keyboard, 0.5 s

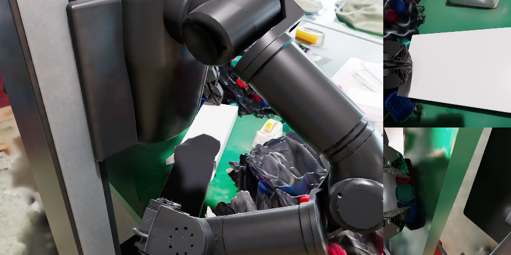R -40 692 617, 7 70 71, -95 -18 27, 50. L 93 663 1121, 36 93 11, -91 32 26, 0. Camera 716, 0 57 82, 100 0 0

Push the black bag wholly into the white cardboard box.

R> d2 r7 w9 x1
